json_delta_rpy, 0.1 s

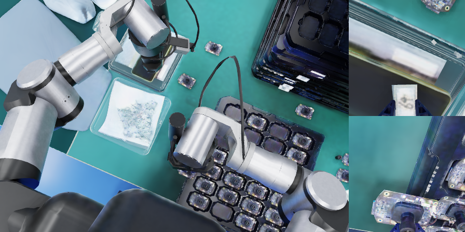R 209 -40 73, -17 -4 -98, 27 -96 -1, 14. L 479 188 70, 4 -9 -99, -92 -40 0, 19. Camera 177 -6 1002, 17 7 -98, 40 -92 0

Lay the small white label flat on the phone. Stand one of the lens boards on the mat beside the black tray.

{"right": {"position": {"x": 6.9, "y": 11.3, "z": -0.9}, "rotation": {"roll": -0.1, "pitch": -0.1, "yaw": 0.1}, "grip": 0.00}, "left": {"position": {"x": 2.1, "y": 6.4, "z": -6.9}, "rotation": {"roll": 0.1, "pitch": -0.1, "yaw": 0.2}, "grip": 0.00}}
